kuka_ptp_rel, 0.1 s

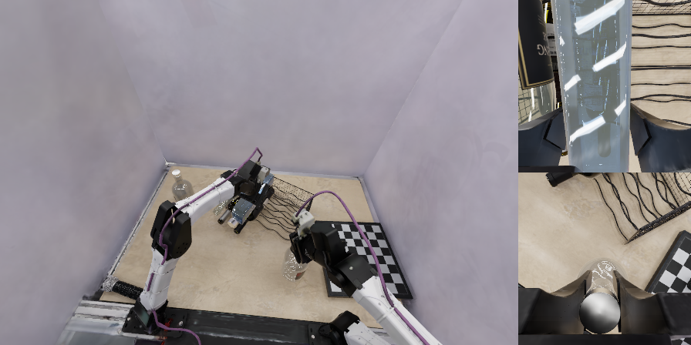R joints 34 52 46 -33 0 -1, 227 -151 188, 63 43 -64, 57 -82 0, 30. L joints -33 124 112 -42 -4 -4, 458 23 134, 52 -26 -81, -46 -89 -1, 72. Camera -94 -27 873, 70 3 -72, 8 -100 3

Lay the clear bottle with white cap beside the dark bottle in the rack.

R: PTP_REL {A1 0.13, A2 0.16, A3 0.02, A4 0.02, A5 0.19, A6 0.09}
R: GRIP(0.0)
L: PTP_REL {A1 0.02, A2 0.01, A3 0.05, A4 -0.02, A5 0.01, A6 0.02}
L: GRIP(72.3)
